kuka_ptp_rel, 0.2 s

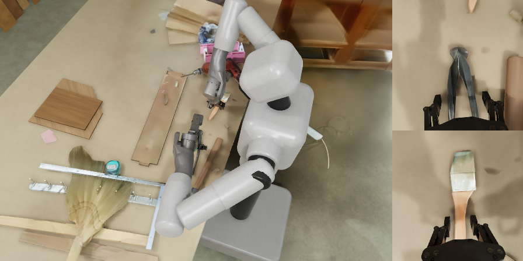R joints 115 26 -147 -122 -92 -61 0, 261 -249 17, -3 -37 -93, -100 9 0, 36. L joints -71 45 98 -121 -62 49 -7, 285 3 19, 6 -49 -87, -99 -12 0, 72. Camera 46 644 1210, 19 -51 -84, -94 -34 0

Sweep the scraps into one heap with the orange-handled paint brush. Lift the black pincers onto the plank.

R: GRIP(35.9)
L: PTP_REL {A1 -0.23, A2 0.01, A3 0.28, A4 -0.01, A5 -0.07, A6 -0.18, A7 0.03}
